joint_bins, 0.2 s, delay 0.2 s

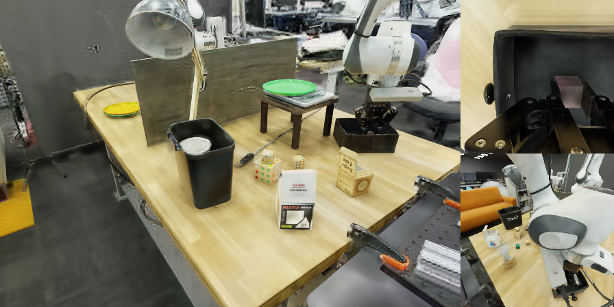R joints -18 39 -16 -121 26 157 -16, 449 -331 42, 0 0 -100, 64 77 0, 25. Camera 18 564 476, 70 -51 -49, -60 -80 -2

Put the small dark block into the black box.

128 128 128 128 128 128 128 0
